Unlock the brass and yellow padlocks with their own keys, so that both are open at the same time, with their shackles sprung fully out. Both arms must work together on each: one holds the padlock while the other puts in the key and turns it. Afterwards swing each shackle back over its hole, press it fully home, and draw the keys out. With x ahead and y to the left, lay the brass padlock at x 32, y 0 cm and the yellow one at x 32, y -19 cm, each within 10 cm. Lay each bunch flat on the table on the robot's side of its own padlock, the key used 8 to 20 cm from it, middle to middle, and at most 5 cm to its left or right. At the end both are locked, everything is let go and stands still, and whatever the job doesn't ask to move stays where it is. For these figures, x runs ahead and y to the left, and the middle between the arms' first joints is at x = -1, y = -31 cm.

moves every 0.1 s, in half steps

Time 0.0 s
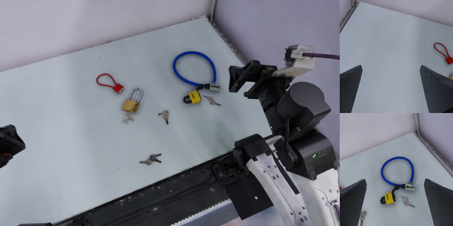C559 R551605349488498599596526512086 L397610302451515586584483551086

R478520490489490495460
R457540483476476490460
R459536482478480490466
R486522488483498492492
R498516489489506487495
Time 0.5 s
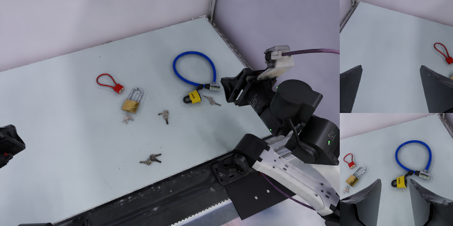C559 R540611346465510593592523532041 L397610302451515586584483551086

R497516487490506483500
R492522484489502477500
R493530488488504472500
R492538490486502472500
R481540485484492473500
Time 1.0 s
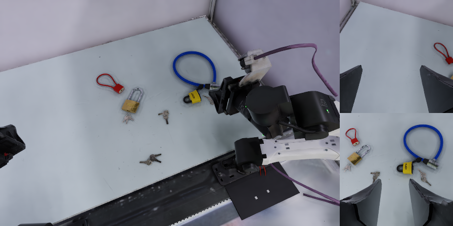C559 R532617340457525587590511541040 L397610302451515586584483551086

R464540477481480475500
R450542467477470476500
R439544463477464474500
R434542459478460472500
R430540458478458472500
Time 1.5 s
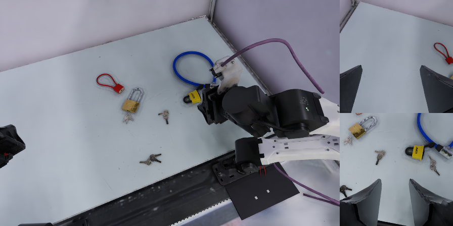C559 R523627335450545574584502555040 L397610302451515586584483551086

R428538458479458474500
R425534459479458476500
R423528459480456479500
R423526459482456479500
R422522458484456482500
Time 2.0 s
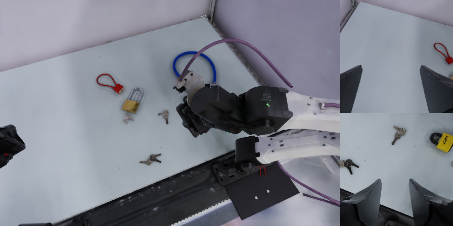C559 R511638327448566554568495573040 L397610302451515586584483551086

R421520460483456484500
R419518460483456484500
R419516462483456484500
R419516462485456484500
R421518462486456482500
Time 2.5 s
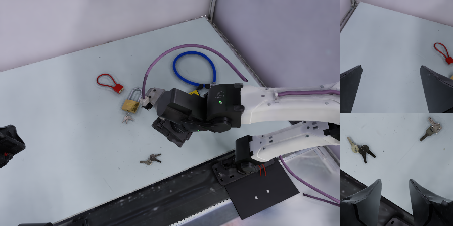C559 R500646321452581534550493587040 L397610302451515586584483551086

R421518462488456483500
R419520460488454481500
R420524458488454481500
R425522459488456481500
R435518464490460483500
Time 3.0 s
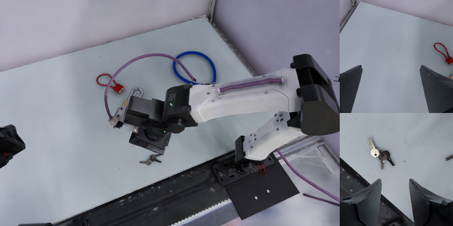C559 R487654314462591515527495596040 L397610302451515586584483551086

R447512471491466487500
R468502478494474492500
R480502481496478493500
R483500484496482491500
R481502483496482491500
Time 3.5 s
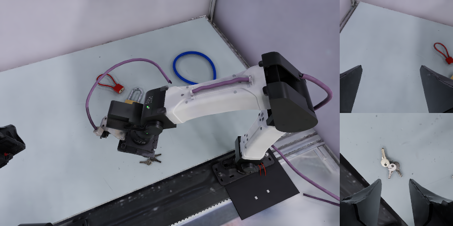C559 R479657311467594506513498599040 L397610302451515586584483551086

R483504484497484489500
R489504485498484491500
R489502485498484491500
R491502487498486491500
R491500487498486491500
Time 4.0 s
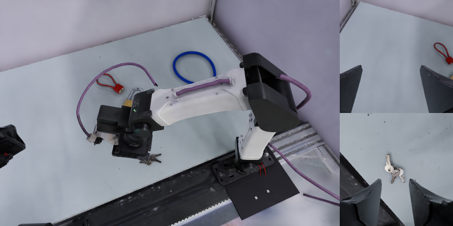C559 R477660309471596503507499600040 L397610302451515586584483551086

R494498490498490493500
R500494492499492496500
R502492492499494498500
R503490495499494498500
R501490494499494498500
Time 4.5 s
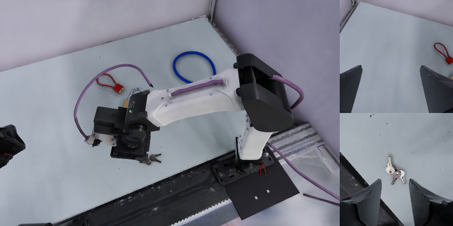C559 R476660309473596502505499600040 L397610302451515586584483551086

R501490494500494498500
R501492494
R503498497
hold
hold
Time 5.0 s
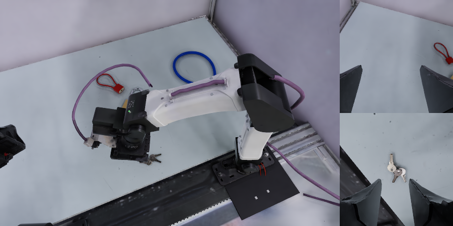C559 R476659308474597501502499600040 L397610302451515586584483551086

hold
hold
hold
R491524496500500502480
R486542490500498502480
R484552490500498502485
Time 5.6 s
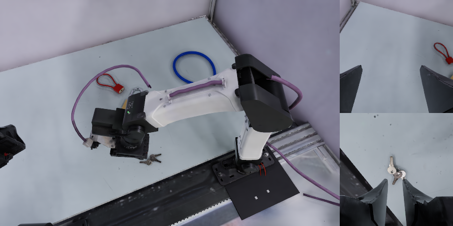C559 R475661308473596501502499600021 L397610302451515586584483551086

R488560489
R494558490498498500500
R494550492
R494544492
R496536493
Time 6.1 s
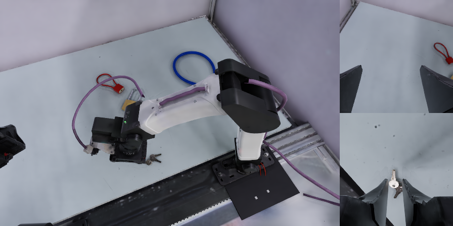C559 R473668307474596501500500600020 L397610302451515586584483551086

R499534494
R503534495
R507534496
R507532496
R507530496
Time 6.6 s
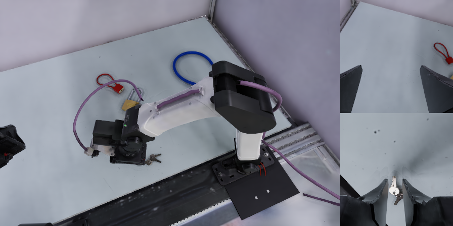C559 R472671306473596500500500600020 L397610302451515586584483551086

R507528496
R509526496
R509522496
R509518496
R509518496
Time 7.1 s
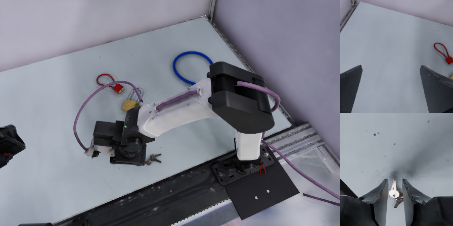C559 R472673306472596500500500600020 L397610302451515586584483551086

R512518495
R509516496
R505510497
R505508497
R505508497
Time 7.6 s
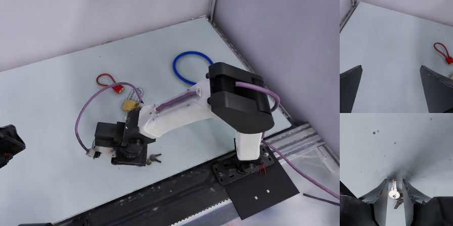C559 R472674306473596500500500600020 L397610302451515586584483551086

R505508497500500498480
R505508497500500498480
R505508495499500498488
R505508495499500498494
R505508495499500498494
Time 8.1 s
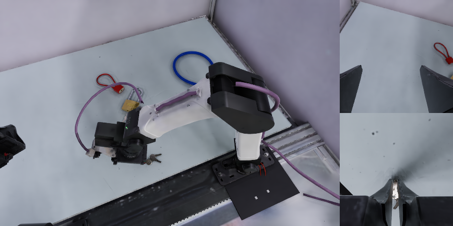C559 R472674307473596501500499600006 L397610302451515586584483551086

R505508495499500498494
R505478497
R503448497498504500494
R502428499
R497408505498512508494
R486390515498522518494
R481398526495534528494
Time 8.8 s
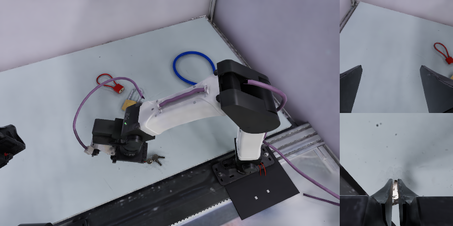C559 R473667306473596500503500600006 L397610302451515586584483551086

R477412534494542534494
R475430543494550535494
R475446545491552537494
R475454543491552539494
R471452544490552543494
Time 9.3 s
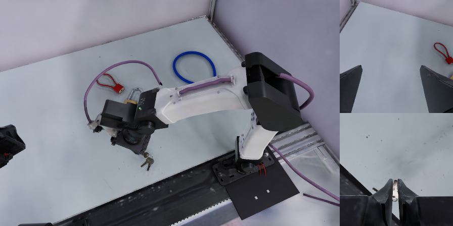C559 R472660311459591504527508596006 L397610302451515586584483551086

R464448545489552547494
R460442546488552549494
R458440547488552551494
R457440549488552551494
R459440550486550550494
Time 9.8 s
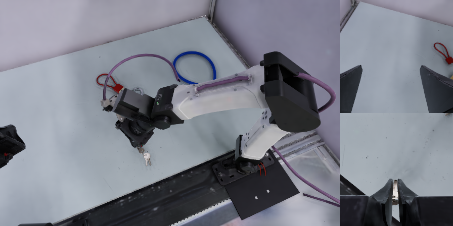C559 R469658317444582510550523584006 L397610302451515586584483551086

R459438552485550552494
R458436554485550554494
R458434554485550554494
R456430553484548556494
R456428555486546558494
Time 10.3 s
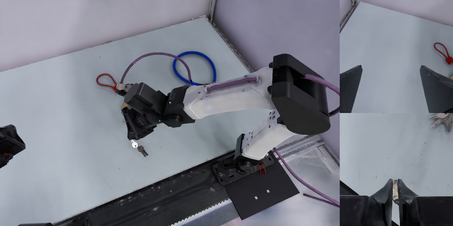C559 R466655323432571518562543565006 L397610302451515586584483551086

R457426558486546558494
R459424558485546560494
R459420560485544560494 L524508518496512499460
R461418560485544560494 L547516536494526501460
R466420554492536551494 L548518538492526500460
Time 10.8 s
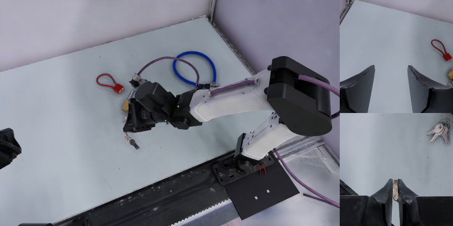C559 R462653329423557527563564544006 L400611304457517588587484546046

R467420552491534553494 L557522547492530500474
R469422552491532553494 L562516550494534499479
R476430550493530548494 L555510544498530500490
R475432554491530547494 L562510548498534500500
R475434554488532549494 L568510549500536500500
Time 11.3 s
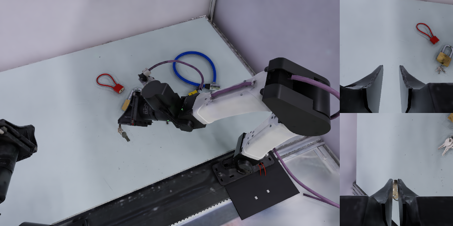C559 R459648334416543534553579531006 L411617311474524593594485530022

R478444550490528543494 L560504543500532500500
R479444553489528547494 L564506548500536500500
R479438555488528551494 L568506551500538500500
R482436551491526547494 L559500545504534501500
R483434552490526549494 L569500547502538500500
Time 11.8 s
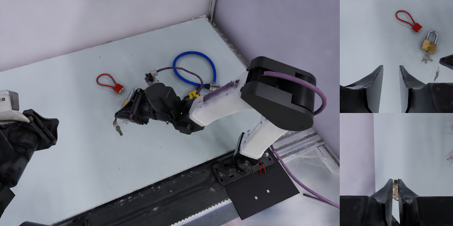C559 R456647339414532540541590516006 L422622319493531595598485512022

R481428553489528553494 L573498548504540501500
R484432550492524550494 L563492544506534499500
R486434548490524549494 L567492547506536499500
R489432545492522550494 L563482546509534498500
R490428543493522548494 L563474546511534497500
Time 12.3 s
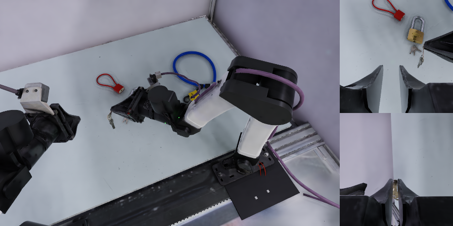C559 R453644343413520546525597505006 L433631326512540591599484494022

R495436538496518540494 L549462536513526497500
R495438528498516534494 L543454533517524498500
R497442522499514531494 L540450532517522498500
R496448517500514527494 L537456534517522498500
R497454514498514524494 L534462531515518497500
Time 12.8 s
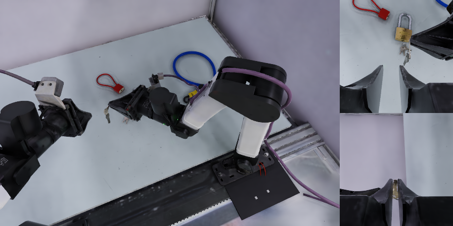C559 R452641345414512550514599501006 L439632330523541589597482483022

R496458509501512523494 L530460528515516497500
R496460509501510521494 L527458525515514497500
R497462512501510521494 L526456527515514499500
R499460512500510518494 L525458525515514499500
R498460510500510518494 L523460524515514499500
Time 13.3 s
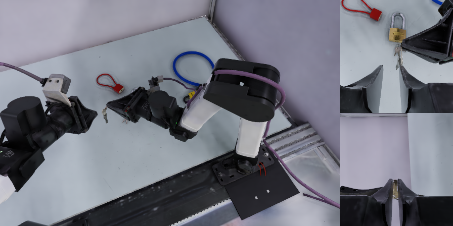C559 R451640344415508552509600499006 L443633332529541586595481477022

R500460510500508516494 L518458521516510500500
R501462513502508517494 L514458518516508500500
R501464515503508515494 L510454517516506500500
R501466515503508513494 L508456516516506500500
R501468515503508513494 L509458514515504499500
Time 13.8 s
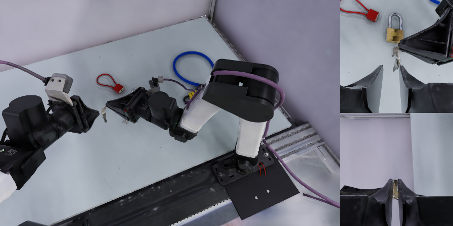C559 R451639344416506553506600498006 L444633333532541586595481474022

R501470513502506511494 L506458516515504499500
R500474508502504509494 L507462514513504499500
R499482506501502506494 L504474509510502500500
R499484504 L501490502
R497488503
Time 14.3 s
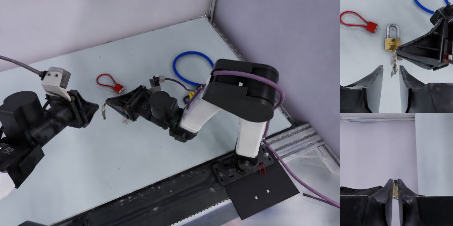C559 R451636345417503555503600498006 L445627335533535588594482471022

R498490501
R496490499 L499504498
R496490499 L499504498
R496490499 L499504498
R498492501 L499504498
R498494500 L498504500
L499504498
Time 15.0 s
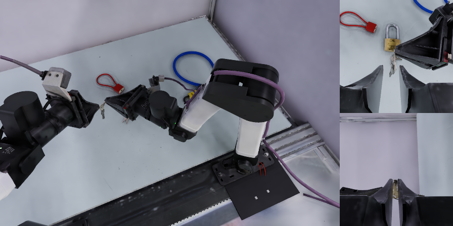C559 R451636345417502555502600499006 L445627335534535588594483471022

L499504498
L499504498
L498504500
L498504500
R500504500 L498504500
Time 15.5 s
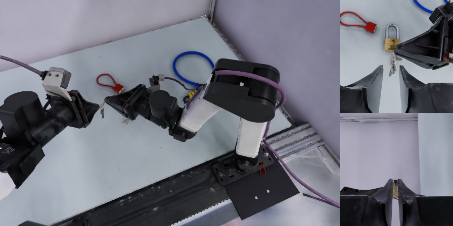C559 R451635345417501555501600499006 L445627335534535588594483471022

R500504500 L498504500
R500504500 L499504498
R500504498 L499504498
R500504498 L499504498
L499504498
L507508504498500500493
L512514509498500500493
L517516514498500500495
L517516516
L512516517
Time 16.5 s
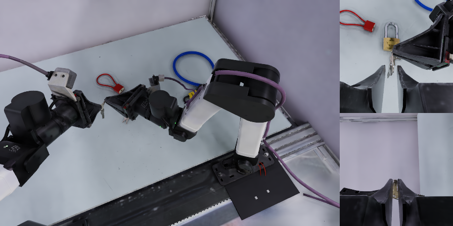C559 R451635345417502555501600499006 L447629336534536587594483470016

L510512517
L508514518
L508516516
L507514512
L506506510
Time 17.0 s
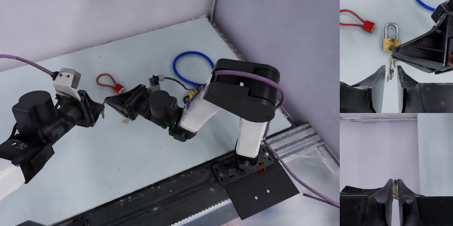C559 R451635345417502555501600499006 L448631338533536587594484471016

L504502507
L502502507
L502504507
L503504505
L503506505
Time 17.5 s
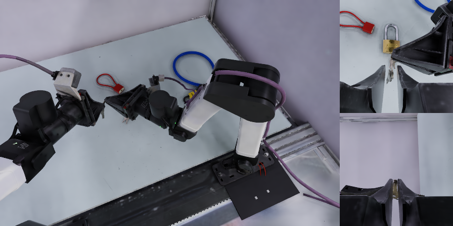C559 R451635345417502555501600499006 L448631338533535587594483471016

L501504502
hold
hold
hold
hold
hold
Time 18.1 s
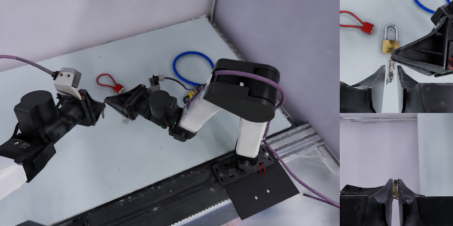C559 R451635345417502555501600499006 L448632339533535588594483471016

L500500500498502501484
L500500500500502502484
L500500500500502502491
hold
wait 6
R500502500500500498516
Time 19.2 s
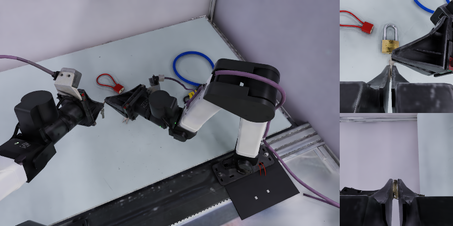C559 R451635345417502555501600499006 L449632338534535587594482471001

R500502500500500498516
R500500500500500500515
L502494500
L501490502
L501490502
L501490502
R522502511 L501490502
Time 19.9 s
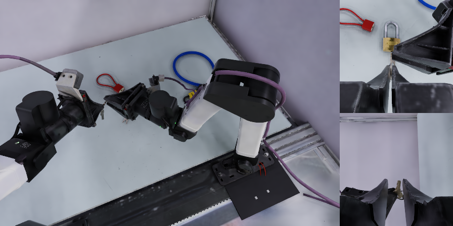C559 R451635345417502555502600499021 L448633338533537587594484470001

R544502523 L501490502
R552504525510502486540 L501492502
R543496525519502474540 L502494500
R532496514527498463532 L500496498502498500499
R529514509528496451506 L497496497503498503499
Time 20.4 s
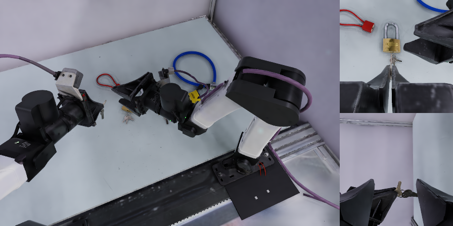C559 R459632349418504557509599506063 L448633338534537587594484470002

R534538514527498441500 L497496495503498505499
R533552516526498434500 L496496493504498507499
R535552517526496434500 L494498492504498509499
R535544519526494436500 L492502492505498512499
R532534520526492436500 L490508489503498513499
